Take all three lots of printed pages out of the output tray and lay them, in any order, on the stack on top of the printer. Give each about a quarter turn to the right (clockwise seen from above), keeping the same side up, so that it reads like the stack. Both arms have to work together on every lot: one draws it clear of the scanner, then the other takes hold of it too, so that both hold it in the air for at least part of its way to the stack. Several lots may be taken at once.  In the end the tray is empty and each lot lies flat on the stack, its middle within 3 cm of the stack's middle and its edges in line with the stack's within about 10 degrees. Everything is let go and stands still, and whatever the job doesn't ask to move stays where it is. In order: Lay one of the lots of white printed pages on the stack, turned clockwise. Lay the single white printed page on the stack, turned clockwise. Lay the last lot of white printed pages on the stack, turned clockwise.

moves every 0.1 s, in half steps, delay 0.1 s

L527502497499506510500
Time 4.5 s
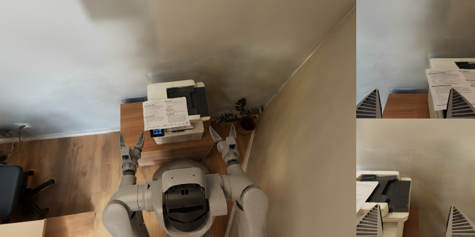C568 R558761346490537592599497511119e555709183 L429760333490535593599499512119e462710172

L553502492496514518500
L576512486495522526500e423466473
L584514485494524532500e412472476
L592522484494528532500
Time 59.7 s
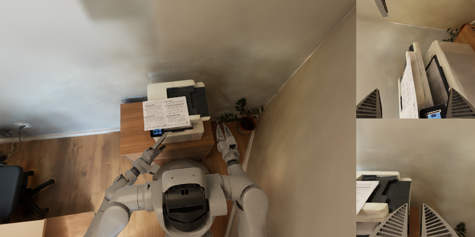C568 R558761346490537592599498512022e555709183 L479779327556530577489595470118e399712193

L539588512485476510500
L533592514485474510500
L518594522485468512500
L507588529485464512500
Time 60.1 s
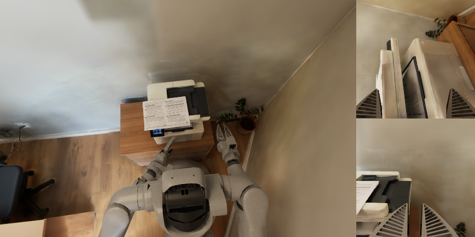C568 R558761346490537592599498512022e555709183 L488795327544542580488590459118e411723190

L499580544483462508500
L496578556483462508500
L494562558487468507500
L494550552492472503500
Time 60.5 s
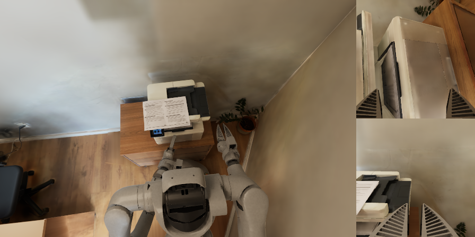C568 R558761346490537592599498512022e555709183 L489814335518555581493583445118e435737193

L496536538494480503500
L499526526494486501500
L500512514498492502500
L501504506
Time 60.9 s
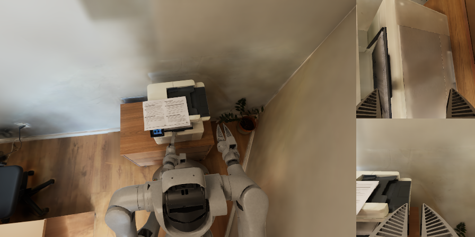C568 R558761346490537592599498512022e555709183 L488821341506559580498580441118e447743199

hold
hold
hold
L501502512490500501500
L497504524480502500500
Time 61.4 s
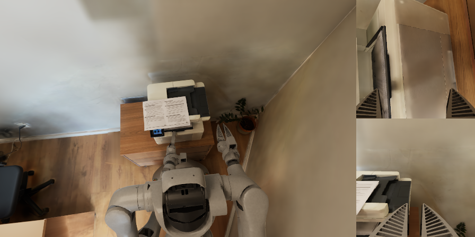C568 R558761346490537592599498512022e555709183 L488821342505559580499580441118e448744199

L498494538480502500500
L494492540480500502500
L491502559490500501500
L489510583
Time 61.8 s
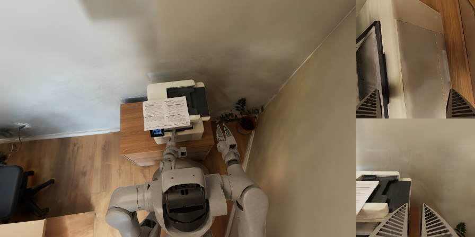C568 R558761346490537592599498512022e555709183 L487823347505572569498570428118e451749208

L496522556
L503520528
L503514508e490506517
L502508500e489504509
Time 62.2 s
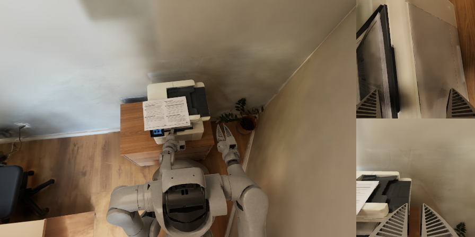C568 R558761346490537592599498512022e555709183 L486826356505571570497570429118e451752217

L501506492
L503506488
L504504484
L504504478
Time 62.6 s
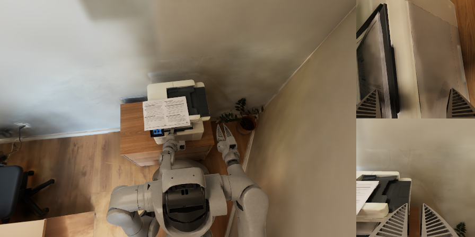C568 R558761346490537592599498512022e555709183 L486826357505571570497570429119e450752217

L505502474
L505502472
L503502470
L501502470
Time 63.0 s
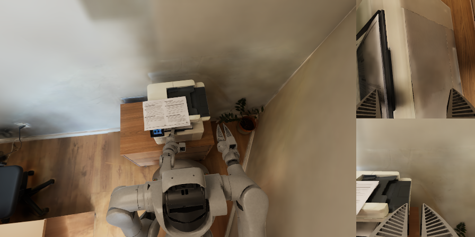C568 R558761346490537592599498512022e555709183 L486826353506571570498570429120e450751214

L501502470
L503502472
L503502472
L503502470
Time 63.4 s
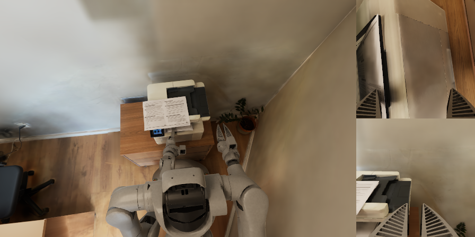C568 R558761346490537592599498512022e555709183 L487825349505571570498570429120e450750210

L503502470
L503502470
L503502472
L503502472
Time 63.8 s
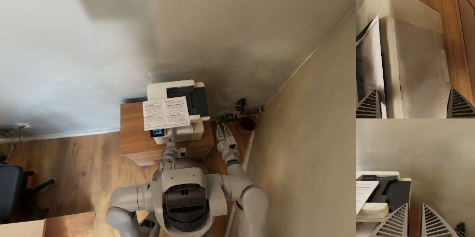C568 R558761346490537592599498512022e555709183 L487825344505571570498570429120e449748207

L503500472
L503500472
L501500474
L501498474
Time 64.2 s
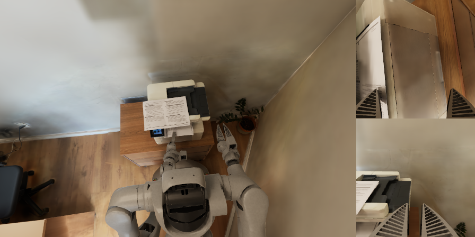C568 R558761346490537592599498512022e555709183 L488825340506572570498570428120e449746203

L502498478
L502498482
L500492496512500499500
L501484506524500499500
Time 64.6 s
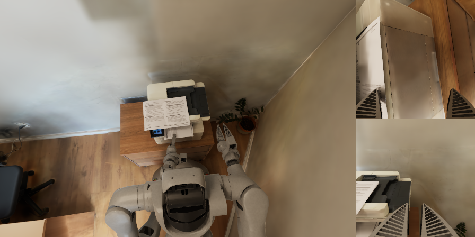C568 R558761346490537592599498512022e555709183 L488824337505570571498571430120e448744200

L506488505533502496500
L503488506537502496500
L497490508536500498500
L499486512537500496500
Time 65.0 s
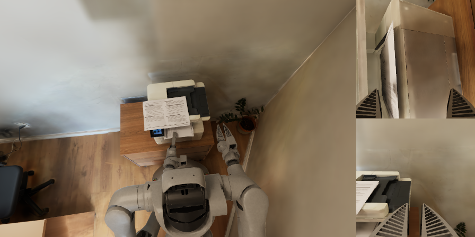C568 R558761346490537592599498512022e555709183 L489818340507550586499587450120e445742198

L498482518537500496500
L498480522536502498500
L497478524536502498500
L497478526535500496500
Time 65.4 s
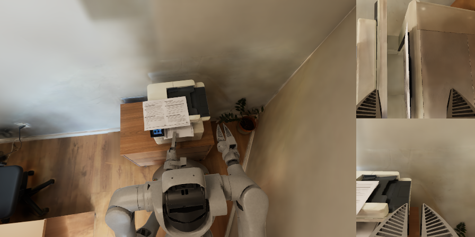C568 R558761346490537592599498512022e555709183 L489813344509524597500597475120e443745201

L498490516519500496500
L499500508
L498502502
L496504502
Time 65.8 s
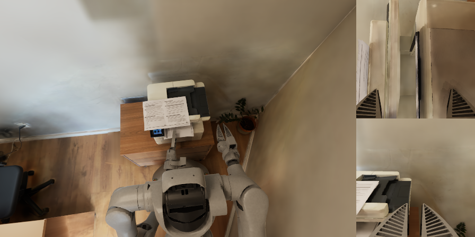C568 R558761346490537592599498512022e555709183 L489810346510513599502599487120e444748206

L496504502
hold
hold
hold
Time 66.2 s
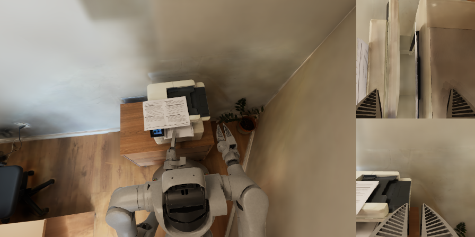C568 R558761346490537592599498512022e555709183 L489811347509513599502599487120e444748206

L500500500500500500460
L500500500500500500460
L500500500500500500460
L500500500500500500460
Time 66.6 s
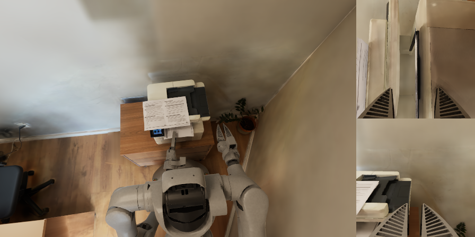C568 R558761346490537592599498512022e555709183 L489811347509513599502599487071e444748206

L500500500500500500460
L500500500500500500460
L500500500500500500472
L500500500500500500491
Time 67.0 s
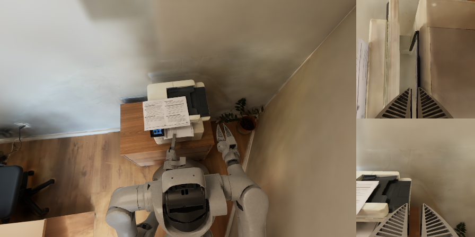C568 R558761346490537592599498512022e555709183 L489811347509513599502599487005e444748206

hold
hold
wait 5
R494502495494498513523 L502490480510500501499
R489504493489494527523 L504480460518502502499
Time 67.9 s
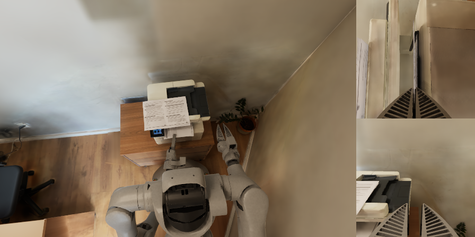C568 R558761346490537592599498512022e555709183 L489811347509513599502599487001e444748206

R487500490486492533513 L507486422516504504499
R485498488488490535500e520534516 L510492394514506504499
R482494480488492535500e529522511 L512502377506516501499
R479496471486490535500 L512506377500524500499
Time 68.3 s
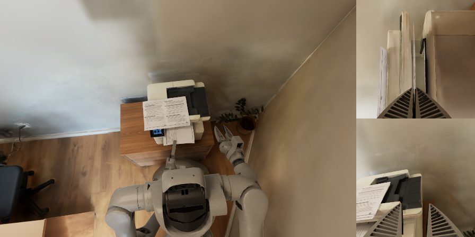C568 R555761343475541588596524517044e557715186 L490806331513500599500600500001e441745202

R476492463486490535500 L507502386498532500499
R477490457486490533500 L502500396498538500499
R477488451486492533500e538476488 L499500401500542502499
R476488447486492535500e542464483 L501498405500544502499
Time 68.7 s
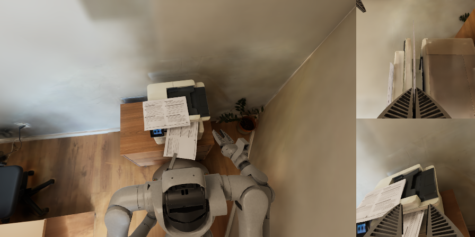C568 R551758335459541581585548519044e561717187 L491806310535500594501600500001e426737196

R476490441486490533500 L497496417500544500499
R477490439486490533500 L496494427498542500499
R476490441484490534500 L492484447500542500499
R476490441484490534500 L491472459500542500499e411462554
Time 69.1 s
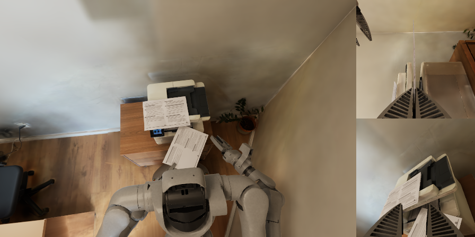C568 R546755326446536576572567520044e567711184 L491806296558500582500600499001e410731199

R474490445484490534500 L488444479500542500499
R474490449484490534500 L489422489500544502499
R475492455486490533500 L490402499500534502499
R476494461486490533500 L494394501500524500499
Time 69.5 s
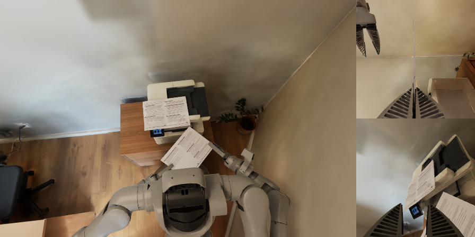C568 R541752315433528569551584516044e573708184 L488796292578500562500600500001e392721210

R473496471486490535500 L489400509498518498499
R472496479486490535500 L478412518496516500499
R473520491486490535500e545538533 L456442537496514502499
R474546499486490535500 L442470548496510500499
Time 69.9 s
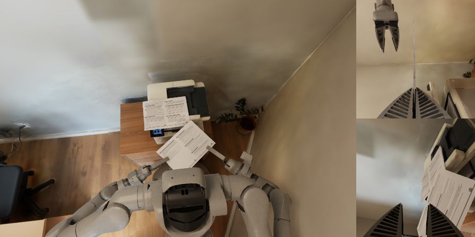C568 R536751309422515561526596509044e579712187 L481774299585500552500600501001e381703219

R477576505488490535500 L440490554e496502516
R479596510488490535500 L448496553e504518500
R478582516494492519500 L473500529
R475556521 L491500511
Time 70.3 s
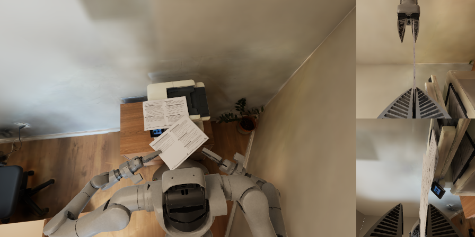C568 R530766309417501556502600501044e584724197 L470771309587500549501600499001e379701224

R465524528
R458508534 Le508512481
R465498528 L502502496e508516479
R473494521 L502504498
